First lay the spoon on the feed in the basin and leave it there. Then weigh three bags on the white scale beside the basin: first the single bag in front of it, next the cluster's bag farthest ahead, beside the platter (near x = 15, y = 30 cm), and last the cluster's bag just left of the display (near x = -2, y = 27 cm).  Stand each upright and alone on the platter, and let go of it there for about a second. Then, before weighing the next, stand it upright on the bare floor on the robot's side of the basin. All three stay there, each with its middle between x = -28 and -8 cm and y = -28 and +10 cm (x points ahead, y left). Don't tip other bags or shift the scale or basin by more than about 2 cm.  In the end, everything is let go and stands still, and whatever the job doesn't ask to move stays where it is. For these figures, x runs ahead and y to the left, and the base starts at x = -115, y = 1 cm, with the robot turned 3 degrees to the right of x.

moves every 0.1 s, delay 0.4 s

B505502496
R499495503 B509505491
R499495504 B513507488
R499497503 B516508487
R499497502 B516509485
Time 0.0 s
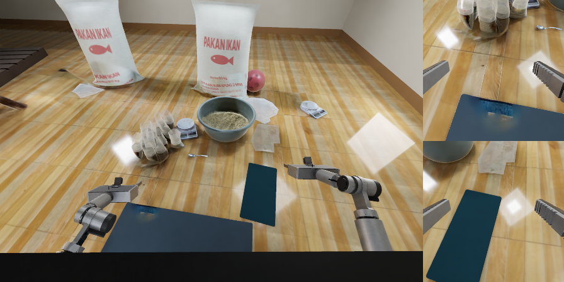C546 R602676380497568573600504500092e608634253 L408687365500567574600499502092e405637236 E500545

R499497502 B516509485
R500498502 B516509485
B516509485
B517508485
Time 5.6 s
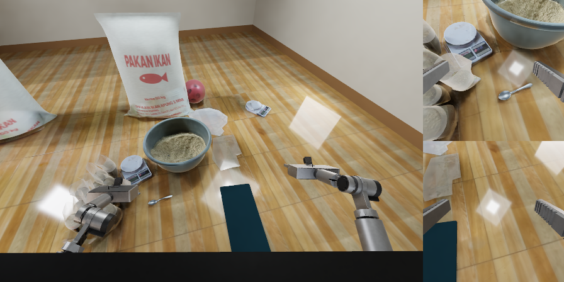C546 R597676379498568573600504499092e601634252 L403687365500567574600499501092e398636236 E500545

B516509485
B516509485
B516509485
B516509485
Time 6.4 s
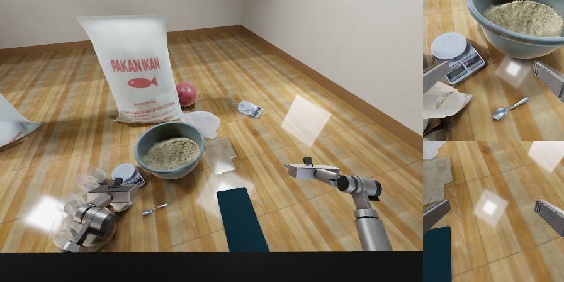C546 R597676382498568573600504499092e601634255 L403688368500567574600499501092e398637239 E500545

B516508485
B516508485
B516508485
B516508485
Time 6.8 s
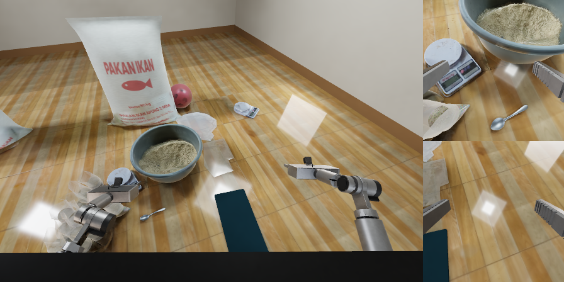C546 R600677380498568573600504499092e604635253 L406688365500567574600499501092e401638236 E500545

B516508485
B516508485
B517508485
B517508485
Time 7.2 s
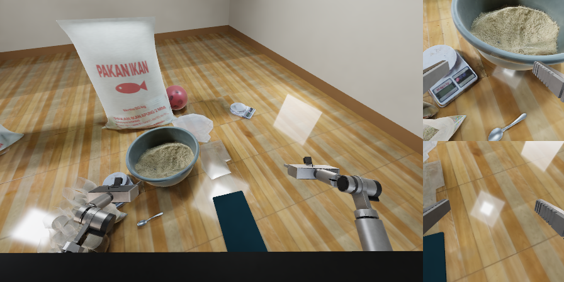C545 R598675382498568573600504499092e603633255 L404687367500567574600499501092e400636238 E500545

B517508485
B517508485
B516508485
B516508485
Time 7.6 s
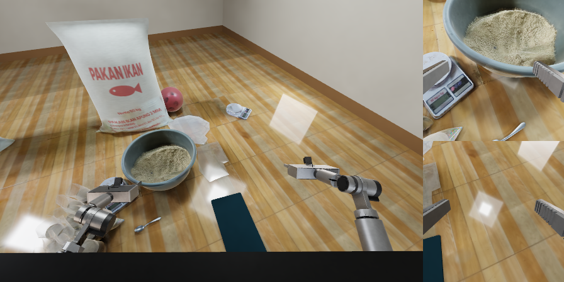C546 R595677380498568573600504498092e598635253 L401688367501567574600499500092e395638238 E500545

B516508485
B517508485
B517508485
B517508485
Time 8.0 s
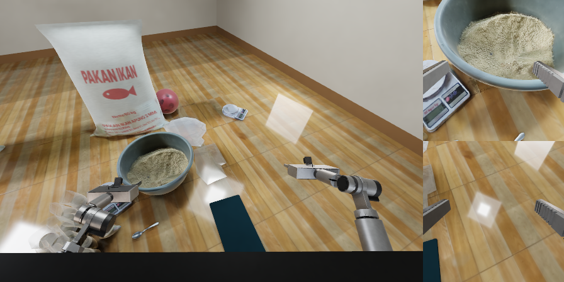C546 R596676379498568573600504499092e601634252 L402687365500567574600499501092e398636235 E500545

B517507485
B516507485
B516507485
B516508485
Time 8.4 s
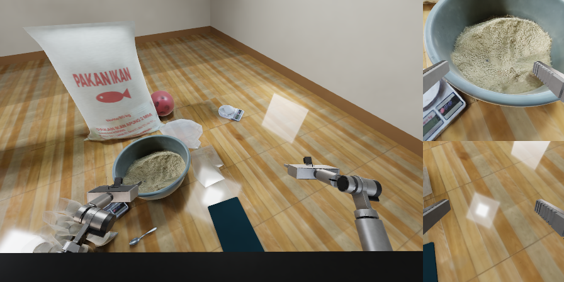C546 R603673382498568573600504499092e607631255 L409685368500567574600499501092e405634239 E500545

B517508485
B517508485
B517508485
B517508485
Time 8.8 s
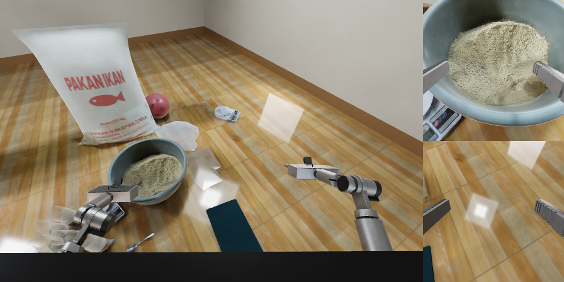C545 R599673384497568573600504500092e605631257 L405685367499567574600499502092e402634238 E500545

B516508485
B516508484
B516508485
B517508485
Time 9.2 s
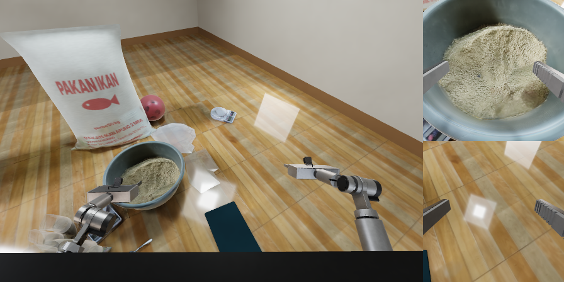C546 R601676380498568573600504498092e605634253 L407688367501567574600499500092e402637238 E500545

B517508485
B517508485
B517508485
B516508485
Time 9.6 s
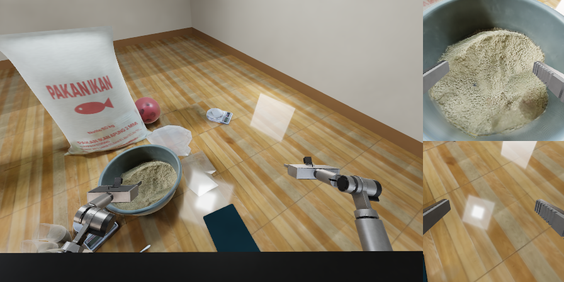C546 R597676381497568573600504500092e602634254 L403687365499567574600499502092e399636236 E500545

B512506489
B507503493
hold
hold
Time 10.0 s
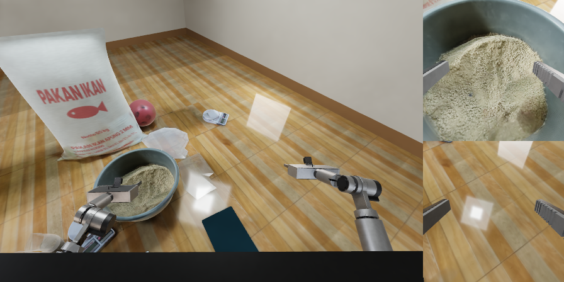C546 R599675381497568573600504500092e605633254 L405687365499567574600499502092e402636235 E500545

hold
hold
hold
E672548
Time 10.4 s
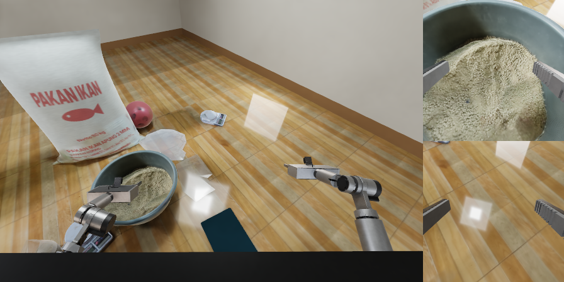C545 R596673382498568573600504499092e601631256 L402685367500567574600499502092e398634238 E501546

E672548
E625517
E555501
E512500
hold
